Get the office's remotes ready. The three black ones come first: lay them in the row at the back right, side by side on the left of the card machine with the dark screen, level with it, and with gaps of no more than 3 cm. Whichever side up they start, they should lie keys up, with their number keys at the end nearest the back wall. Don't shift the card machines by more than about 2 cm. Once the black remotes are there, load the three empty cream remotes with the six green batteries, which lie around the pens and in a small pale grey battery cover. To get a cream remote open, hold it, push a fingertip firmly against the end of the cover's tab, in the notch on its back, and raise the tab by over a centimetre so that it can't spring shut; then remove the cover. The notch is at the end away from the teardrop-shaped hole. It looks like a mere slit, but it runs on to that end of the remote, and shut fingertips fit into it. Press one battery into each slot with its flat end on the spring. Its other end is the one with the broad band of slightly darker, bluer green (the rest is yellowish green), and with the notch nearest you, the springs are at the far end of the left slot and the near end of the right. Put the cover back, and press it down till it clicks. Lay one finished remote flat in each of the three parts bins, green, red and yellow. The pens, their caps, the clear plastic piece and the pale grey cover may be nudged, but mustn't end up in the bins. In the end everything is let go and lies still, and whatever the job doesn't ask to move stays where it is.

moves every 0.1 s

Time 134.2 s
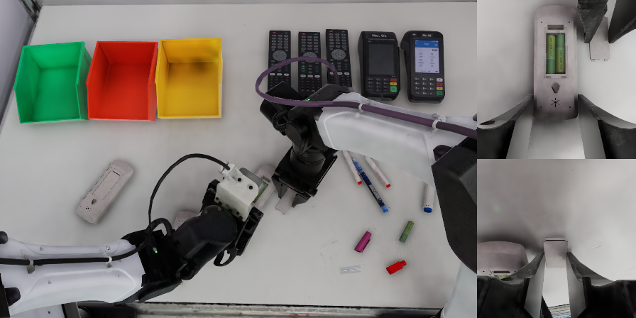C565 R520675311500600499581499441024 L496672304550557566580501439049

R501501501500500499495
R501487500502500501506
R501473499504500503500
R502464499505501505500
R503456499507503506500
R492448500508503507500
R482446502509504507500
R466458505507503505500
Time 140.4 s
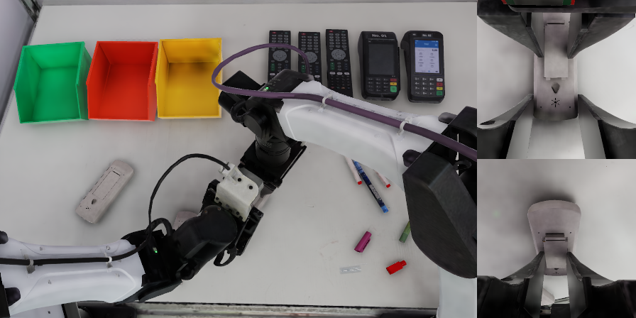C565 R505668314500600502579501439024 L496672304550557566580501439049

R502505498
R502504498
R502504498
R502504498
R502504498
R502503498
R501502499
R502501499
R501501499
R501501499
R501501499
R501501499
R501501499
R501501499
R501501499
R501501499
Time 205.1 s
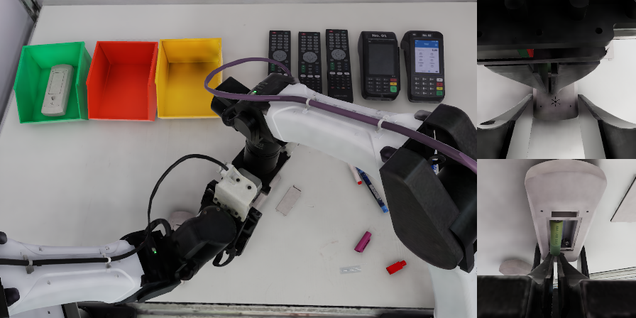C565 R497669307489598486582501443004 L496672303549557566580501440049

R503496495
R503496495
R503496495
R503496495
R503496495
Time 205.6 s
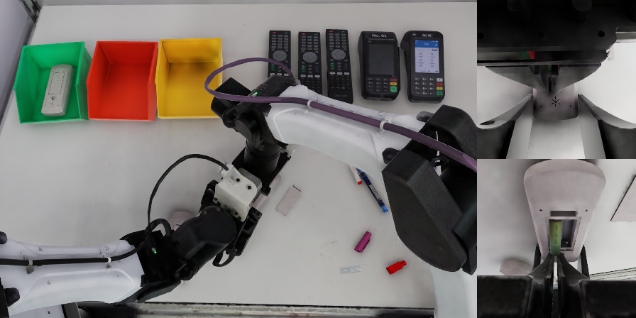C565 R497669307489598487581502442003 L496672303549557566580501440049

R503496495
R503496495
R502496496
R502496497
R502496498
R502497498
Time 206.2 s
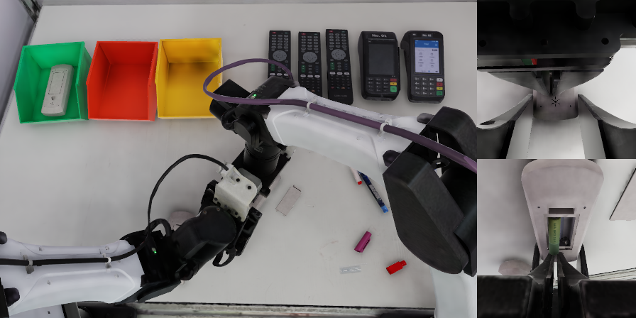C565 R497669307490599488581501442003 L496672303549557566580501440049

R501497498
R500497499
R500498500
hold
hold
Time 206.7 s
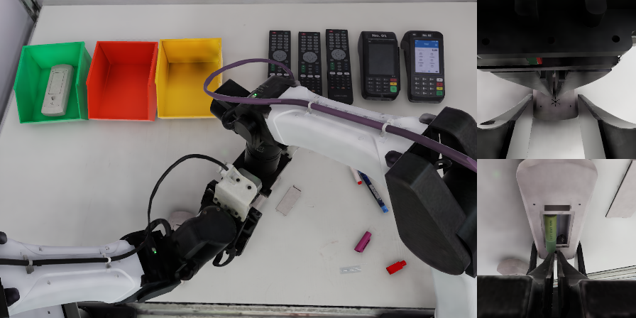C565 R498669306490599487581500442003 L496672303549557566580501440049

hold
R499500504
R499501507501500502500
R500501509
R501501510
R502502512
R503502514
R504504514
R503505514
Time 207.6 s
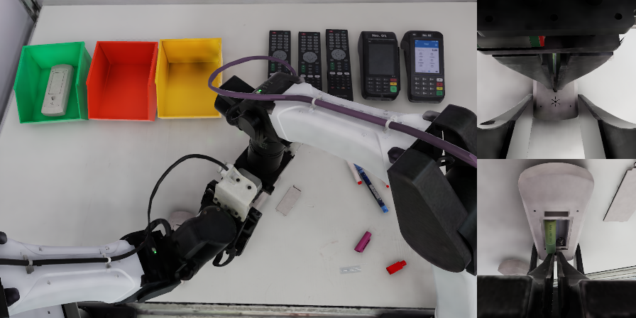C565 R499668308489599487581501442003 L496672303549557566580501440049

R504507513
R505508515
R504509514
R504509514
R504509513
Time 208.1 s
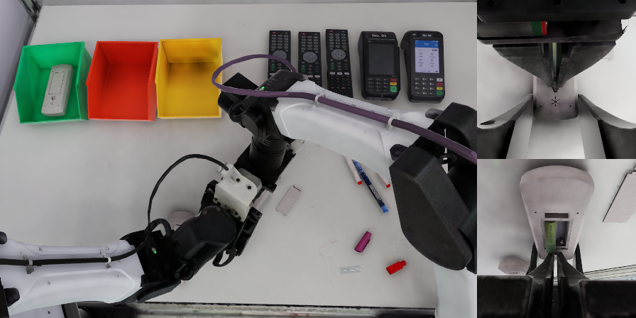C565 R499668308488598486582502443003 L496672303549557566580501440049

R504509513
R504509512
R504509513
R504509512
R503509510
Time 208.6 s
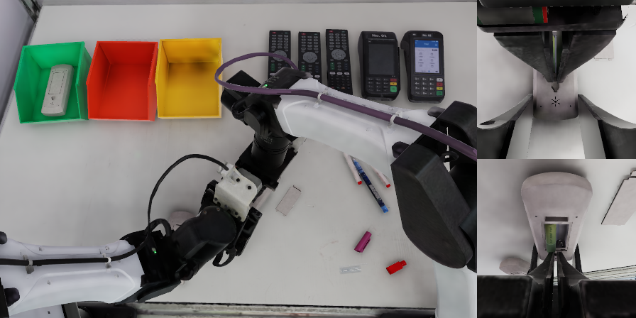C565 R500668309487598485582502442003 L496672303549557566580501440049

R502509508
R500509506
R500509505
R500508504
R498502498
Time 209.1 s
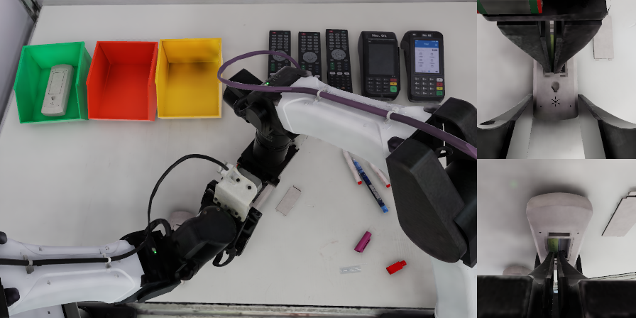C565 R501670311488598487581502442003 L496672303549557566580501440049

R498501497
R498501497
R498501497
R498501497
R498501498
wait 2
R500490498501500501500
R500479498502499503500
R505471500504498504500
R510462502505497506500
R531456499505495505500
R549451493504494505500
R563457504503495504500
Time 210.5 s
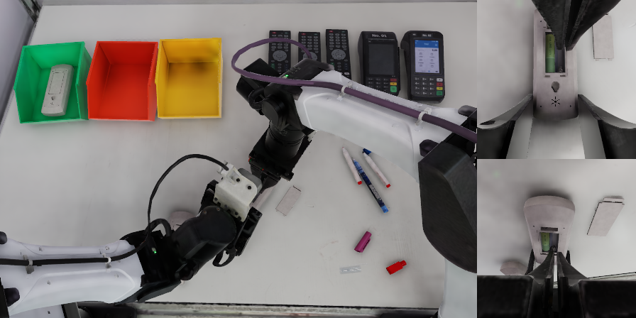C565 R509664314488599494583507444003 L496672303549557566580501440049

R567464516502496502500
R562476529502495500506
R558485534501494498506
R552486538501493498510
R548488542501492498506
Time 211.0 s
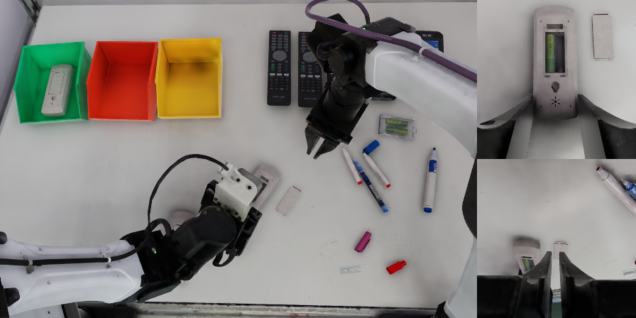C565 R533660331493600502583507444011 L496672303549557566580501440049

R548491541500493498509
R549491540500493498506
R545490540501495500508
R541490540502496501500
R529499527499497501500
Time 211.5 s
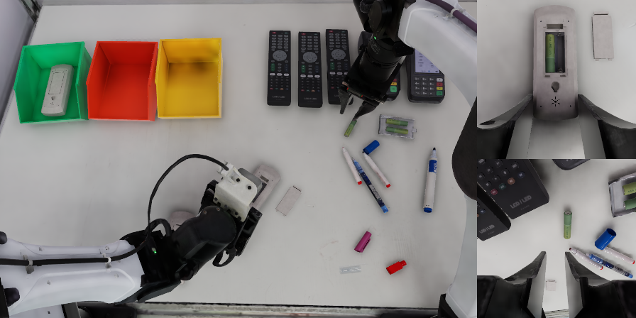C565 R551662350498600507584505446022 L496672303549557566580501440049

R517507514496497502500
R505510498493497502500
R498509491492497503500
R496501491494498504500
R496495493495498505500
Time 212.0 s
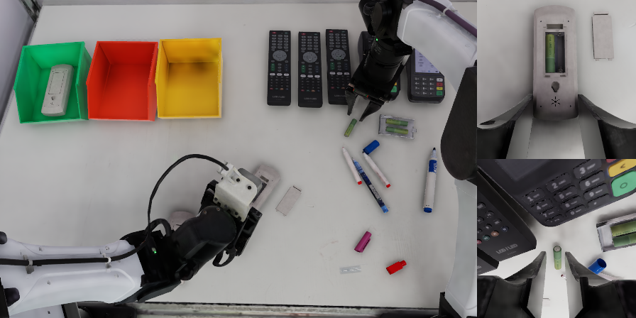C565 R557671355502600502584500446022 L496672303549557566580501440049

R495490494497498505500
R495487494498498505500
R494486492498499505500
R495485493498499505500
R495485493498499505500
R495485492498499505500
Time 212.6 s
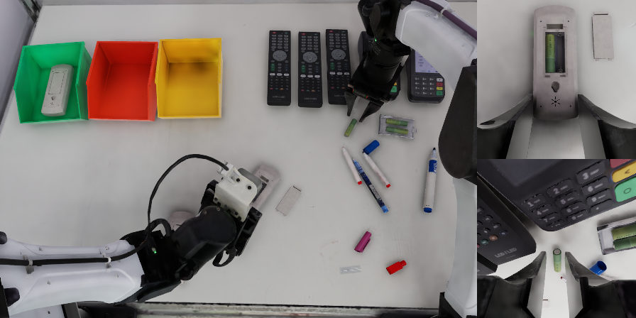C565 R557672355502600501585499447022 L496672303549557566580501440049

R494486493498499505500
R494486496499499505500
R495487498500500504500
R496489501501500503500
R499492501
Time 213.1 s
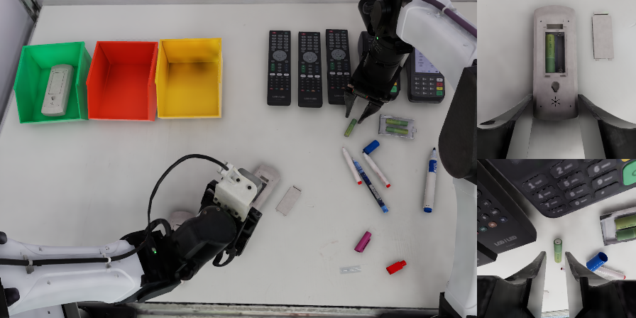C565 R556670353498600498585501448022 L496672303549557566580501440049

R500493501
R501494502
R501495502
R501498502
R501501501
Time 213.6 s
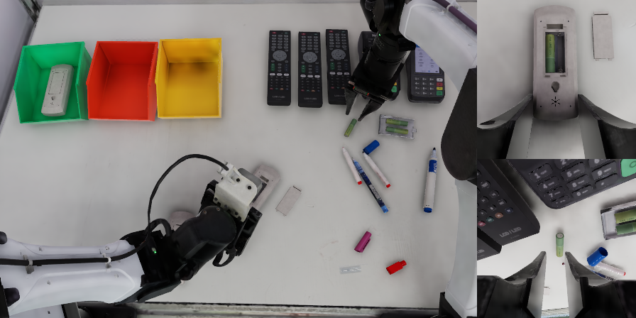C565 R555667353497600499585502448022 L496672303549557566580501440049

R501503501
R501503501
R501503501
R501503501
R501503501
R501503500
R501503500
R501503500
R503509501499500499495
R504515502499499499495
R504519501498499499500
R503523500497499499500
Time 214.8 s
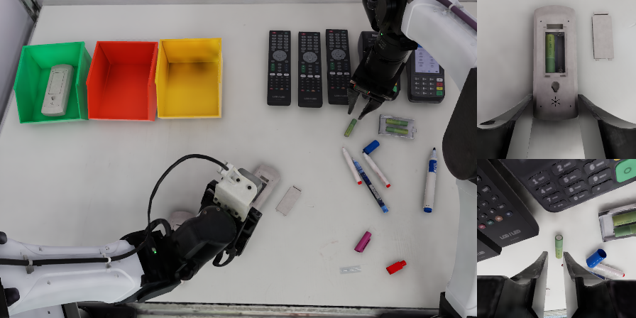C565 R556668354497600500585503447017 L496672303549557566580501440049

R502525498496499499500
R501527497495499498500
R501524496495499498500
R501521496495499499500
R501517497496499499500
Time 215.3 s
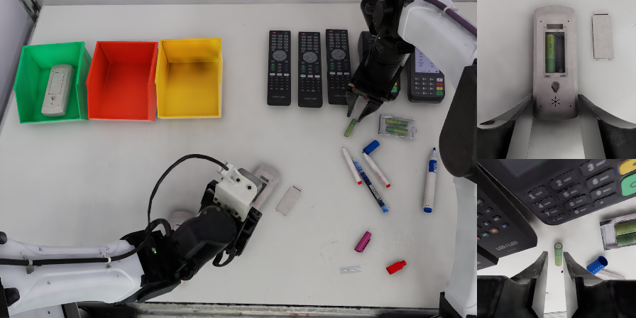C565 R556671354497600498585502447017 L496672303549557566580501440049

R501515497497499499500
R501514497497499499500
R501514497497499499500
R501513497497499499500
R501510498
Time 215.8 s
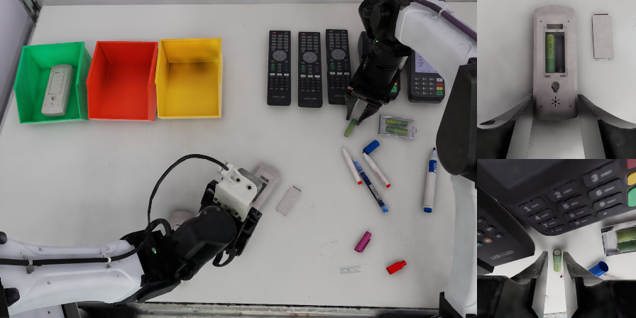C565 R556673353497600497585500448017 L496672303549557566580501440049

R501505499
hold
hold
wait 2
R500499499500500500494
R500499499500500500494
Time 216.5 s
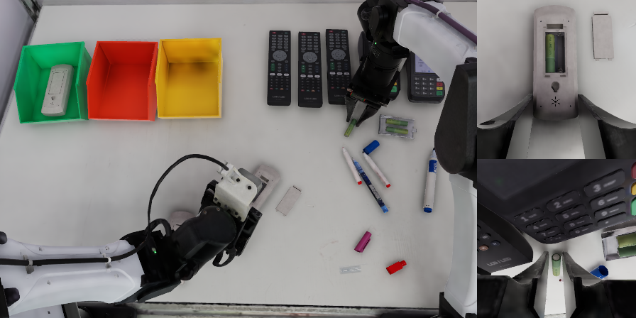C565 R557675353498600496586499448014 L496672303549557566580501440049

R500499499500500500491
R500499499500500500493
R500499499500500500494
R500499499500500500495
R500499499500500500495
R500485499502500500504
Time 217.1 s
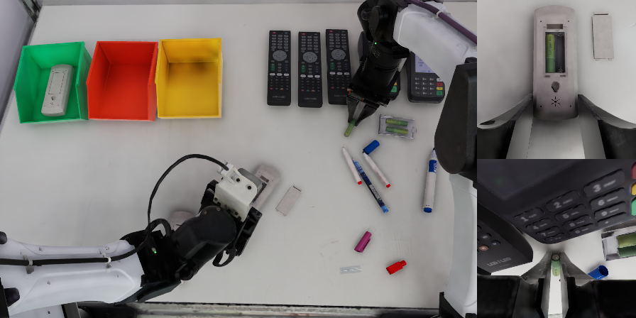C565 R557675353498600496586499448009 L496672303549557566580501440049

R500471498504500501500
R499460505510502501500
R498450514516505501500
R488450501518507500500
R477456486518509499500
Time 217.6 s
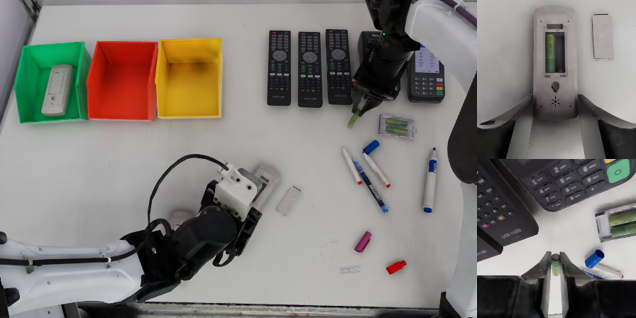C565 R557665353499600505584504446009 L496672303549557566580501440049

R465468462516510497500
R451475453516509497500
R446479451517510497500
R448481453518512497500
R451482454518512497500
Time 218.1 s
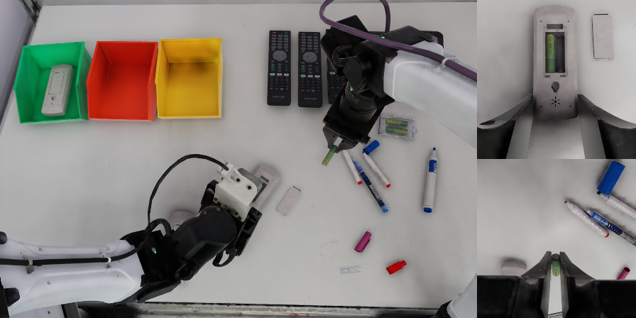C565 R539659329507598517583504444009 L496672303549557566580501440049

R453484453517511497500
R448490461514508498500
R444496469511505498500
R450504489507505498500
R457509504504505497500
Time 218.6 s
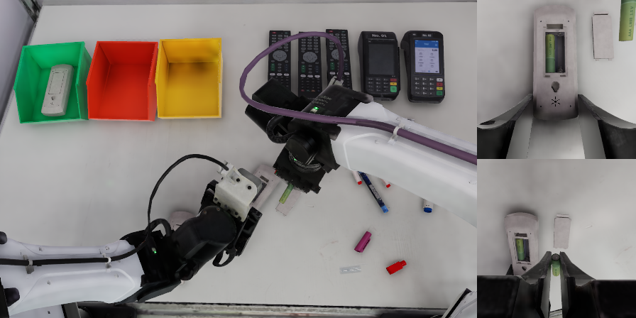C565 R519658313510595528584507446009 L496672303549557566580501440049

R467510515502506497500
R476507516502505498500
R483503510502504498500
R484499507502502499500
R487498504
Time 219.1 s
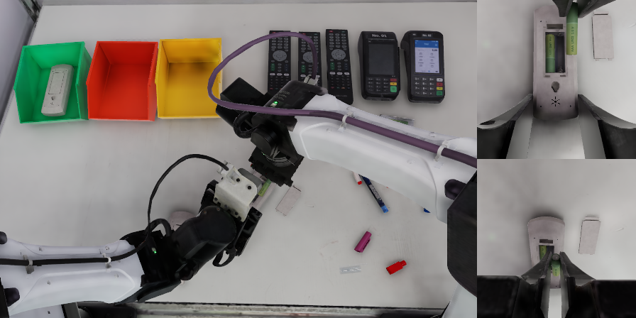C565 R511662318512595528582506443009 L496672303549557566580501440049

R492498503
R495498502
R495497502
R495497502
R495497502
R496498502
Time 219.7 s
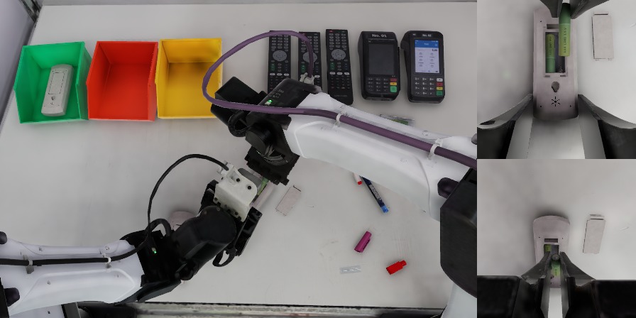C565 R510661319513595529582506442009 L496672303549557566580501440049

R498499500
hold
hold
hold
hold
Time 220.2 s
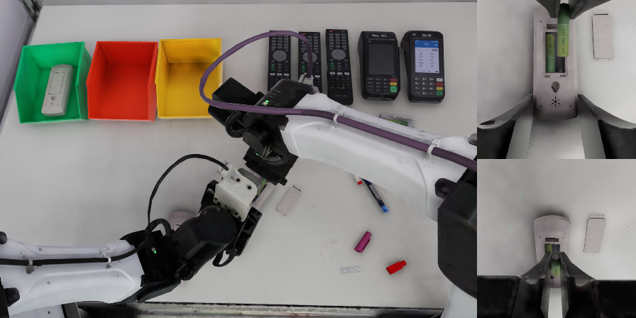C565 R510661319514595529581506442009 L496672303549557566580501440049

hold
R499506501499500500500
R499512502498501499500
R500517502498501498500
R500518502497501498500
R501514502
R501511502498501499500
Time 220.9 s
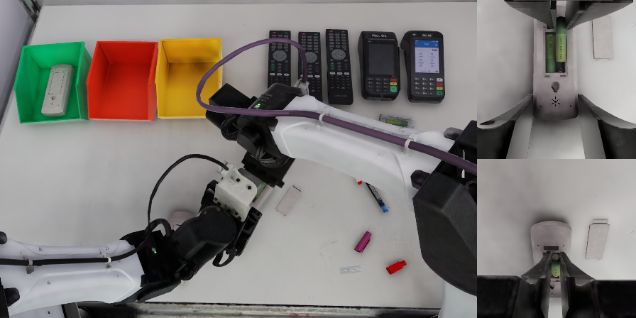C565 R509666319517595527581502441009 L496672303549557566580501440049

R502508501
R503506501
R501502500
R501501498
R500501497
R499501495
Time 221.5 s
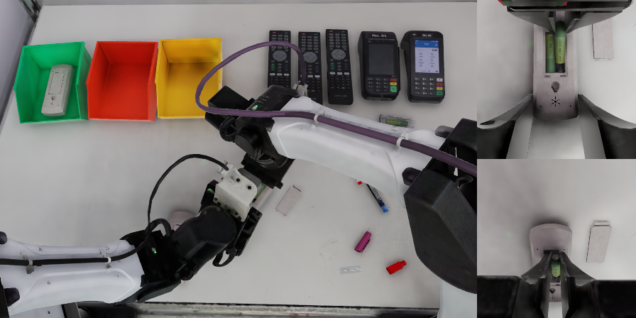C565 R509668319518595526581501441009 L496672303549557566580501440049

R498502494
R497502493
R498502494
R500502496
R501502497
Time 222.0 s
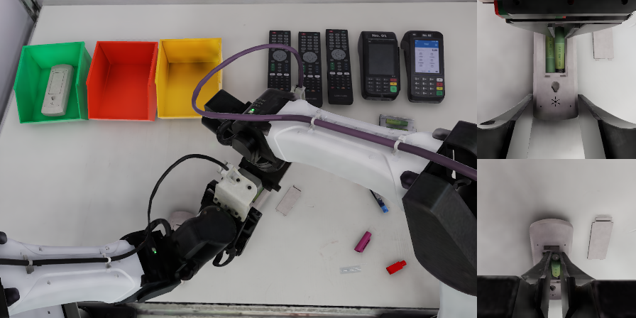C565 R508668318518595526581501441010 L496672303549557566580501440049

R500502497
R501502497
R501502497
R500502497
R501502497
R500502498
R500502498
R500502498
R500502498
R500502498
R500501498499500500518
R500501498499500500518
R501501498499500500515
R502501499
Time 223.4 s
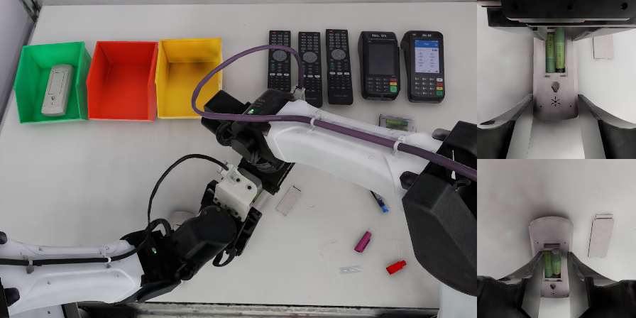C565 R508668317517595525580501440027 L496672303549557566580501440049

R502501500
hold
R502500500
R500491496499498502500
R498482492498497505500
R497481490491496509500
R497481488485495513500
R499479493480495517500
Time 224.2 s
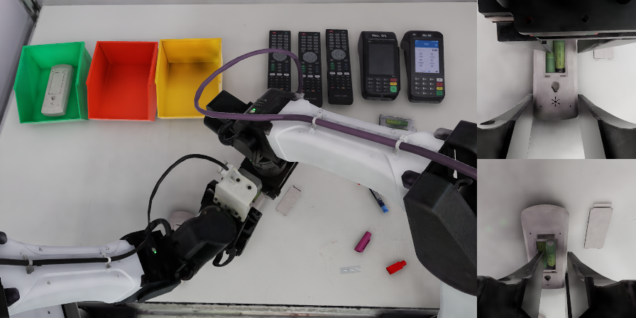C565 R507668313512598515582499442027 L496672303549557566580501440049

R500477500477497520500
R500476505477497521494
R496477508477497522494
R495485508479496519494
R496492507480497517500
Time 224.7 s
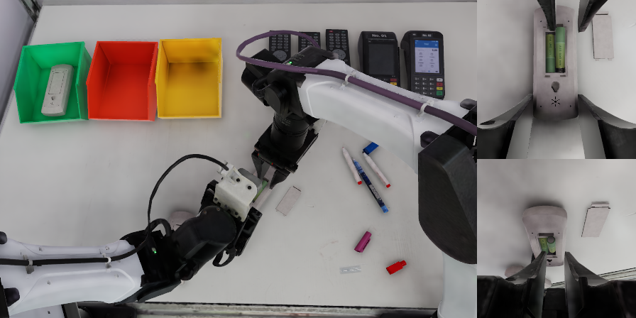C565 R509665317491599489580501440021 L496672303549557566580501440049

R497496506484497513500
R497496506489498510500
R496496504493498508486
R496497503496498506486
R496495503498498504491
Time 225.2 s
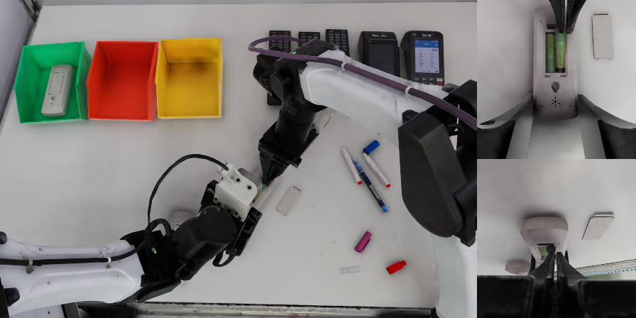C565 R510667317485596476580498441002 L496672303549557566580501440049

R497493505499499504500
R497492506500499504500
R497492506500499504500
R497492506500499504500
R498492506500499504500
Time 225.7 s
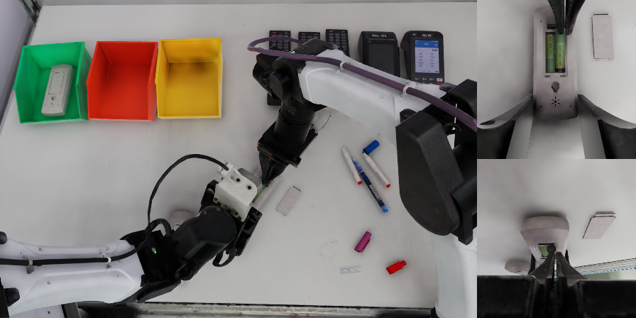C565 R509667317484596476581499441002 L496672303549557566580501440049

R498493505501500503500
R500495503
R500497501
R499497500
R499498500
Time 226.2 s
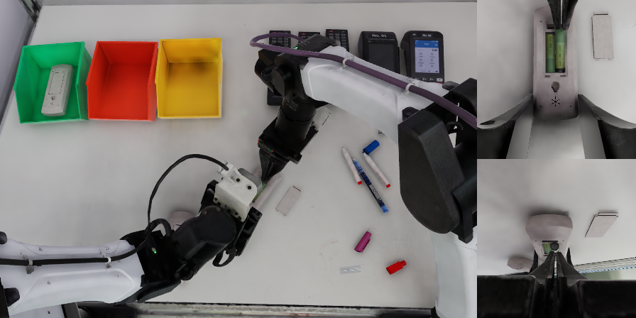C565 R509666318482595476581500441002 L496672303549557566580501440049

R499498501
R499498501
R500498501
R500498501
R500498501
R500498501
R500498501
R499502501500499500500
R499506501
R500511501499498499500
R501515500498498498500
R501516499498499498500
R502518499497499497500
R501517497497500497500
R500516496497500497500
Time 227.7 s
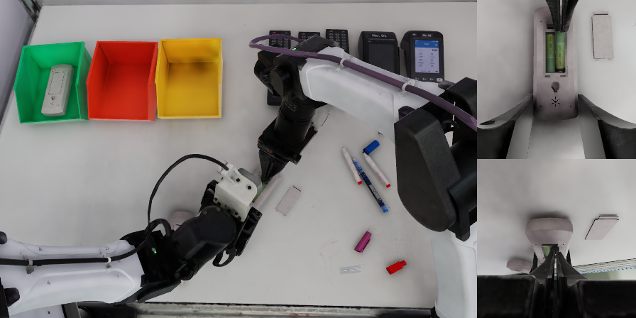C565 R509667318482595475581500442002 L496672303549557566580501440049

R498514494497500497500
R497513493497500497500
R496513492497499497500
R495513491497499496500
R495513491497499497500
R496513492497500497500
R498513493497500496500
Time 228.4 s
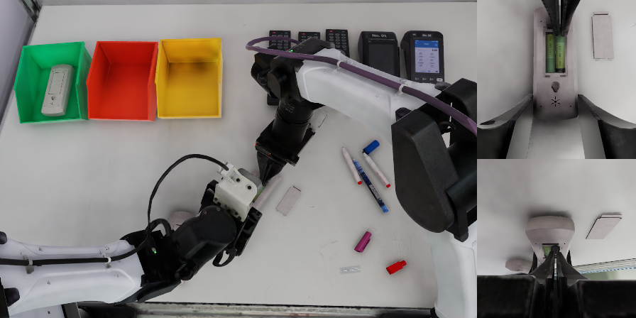C565 R508668317483595474582499443002 L496672303549557566580501440049

R499513494497500496500
R499513494497500497500
R499513494497500497500
R499512495497500497500
R500512496498500497500
R502510499499500497500
R503510501500500497500
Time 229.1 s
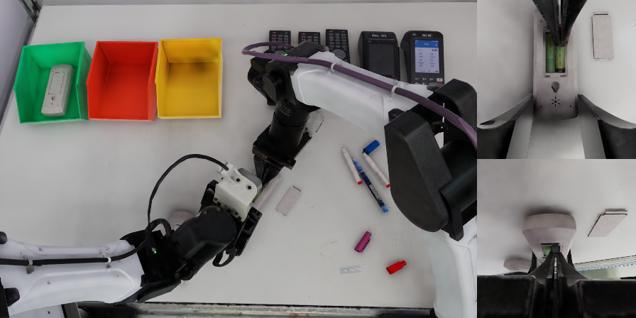C565 R507668315483594471582497442002 L496672303549557566580501440049

R504509501500500497500
R503509501
R503509501
R503509501
R503509501
R503509501
R504509501
R503509501
R503509501
R502510499500500497500
R502512498500500496500
R501513497499500496500
R500514496499499496500
R501514496499499496500
R501514496500499496500
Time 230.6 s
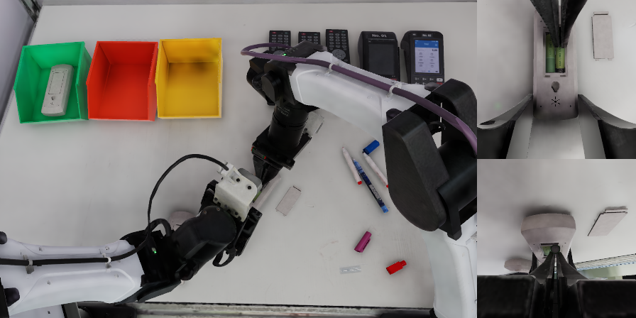C565 R506668315483594470581496441002 L496672303549557566580501440049

R501513496500499496500
R502513496500499497500
R503513497500499497500
R505512499500499497500
R506512500500499497500
R505511500500499497500
R505511500500499497500
R505512500500499497500
R506512500500499497500
R505511500500499497500
R505511500500499497500
R505511500500499497500
R506501500502499498500
R506490500503499499500
R507487501504499500500
R507483504505499501500
R507481505506499502500
R508478506507499503500
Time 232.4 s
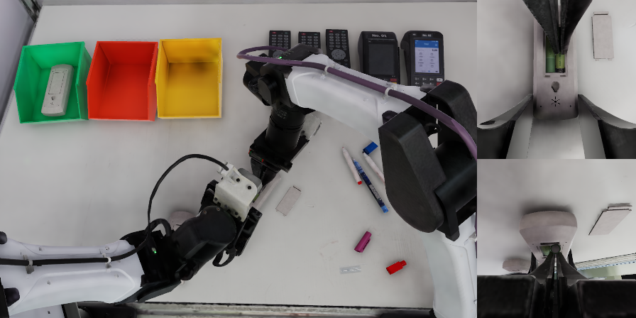C565 R506669314484594469581495442002 L496672303549557566580501440049

R508477507507500503500
R507475507507500503500
R506476506506499503500
R505477505505500504500
R504476505505500504500
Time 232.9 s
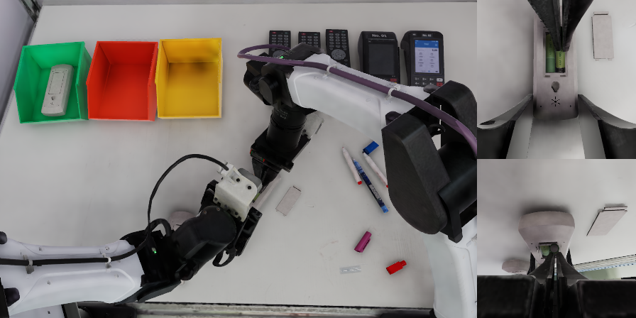C565 R506669314485595471581495442002 L496672303549557566580501440049

R504476505505500504500
R504476505505500504500
R504477504505500504500
R502482502503499504500
R500490499
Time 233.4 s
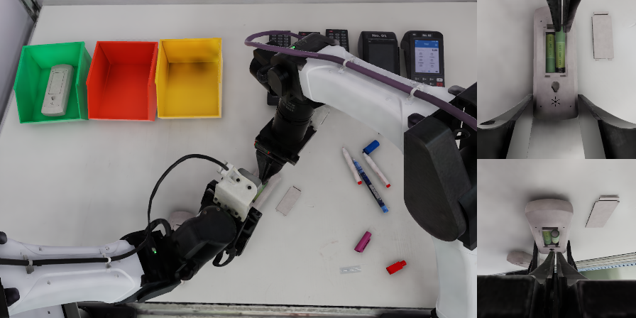C565 R508663316482596477581501442002 L496672303549557566580501440049

R499498497
R499502496
R499503497
R499502497
R498502498
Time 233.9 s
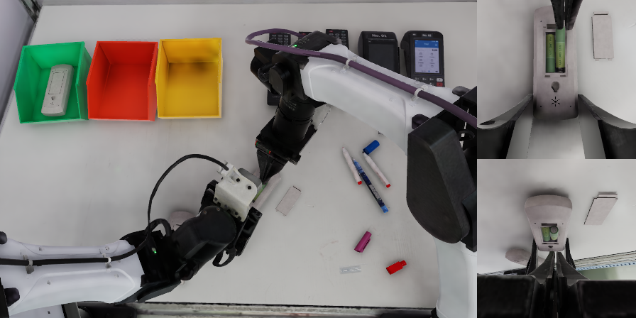C565 R508662316482596477582501443002 L496672303549557566580501440049

R498503498
R499503499
R499503499
R499503499
R499503500
R502501506
R505498513500501500500
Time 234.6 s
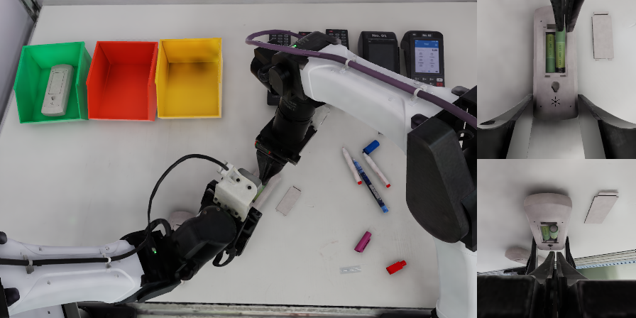C565 R508662316482595476582501443002 L496672303549557566580501440049

R504501514
R503502516
R501505510
R499507506
R498507504
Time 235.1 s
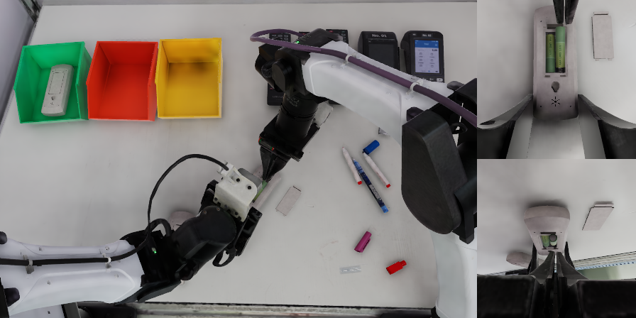C565 R509664318482595475581500442002 L496672303549557566580501440049

R498508503
R499508502
R499506502
R498503504
R498502504
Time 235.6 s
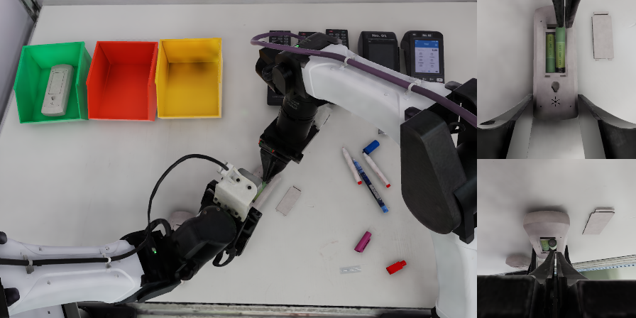C565 R509665318482595475581500442002 L496672303549557566580501440049

R498502504
R499502503
R499501502
hold
hold
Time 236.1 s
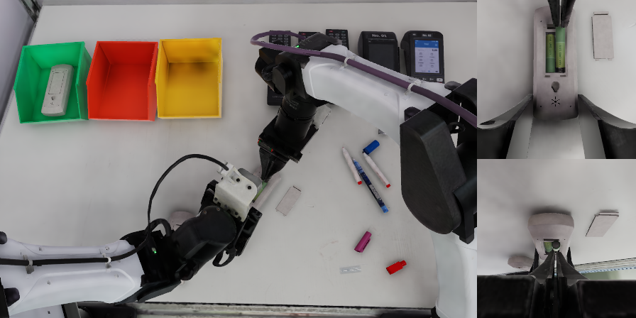C565 R509666319481595476581502442002 L496672303549557566580501440049

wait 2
R501504500499500499500
R501509500498500498500
R502513499497500497500
R502516499497500497500
R502513500497500497500
R503511500498500497500
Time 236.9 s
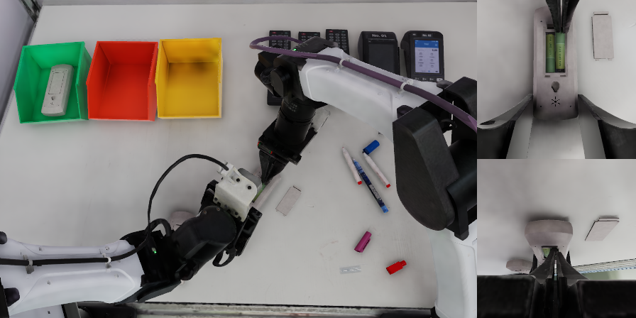C565 R509668318482595474581500442002 L496672303549557566580501440049

R502512499498501496500
R501512497498501496500
R499512495498501495500
R497512493497501495500
R496512491497500495500
R494512489497500495500
R494512490497500495500
R495512490497500495500
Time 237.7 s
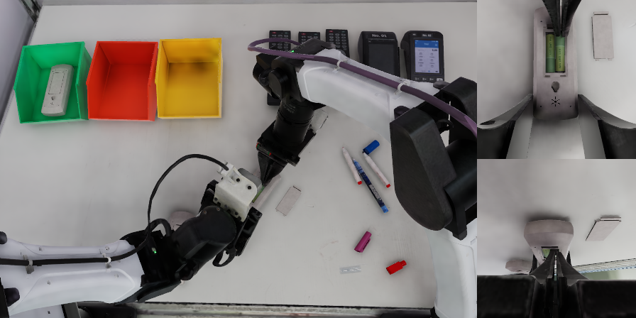C565 R508669317482595473581498442002 L496672303549557566580501440049

R497510492498500495500
R498507494498500496500
R499505496499501496500
R500505497499502496500
R500504498499501497500
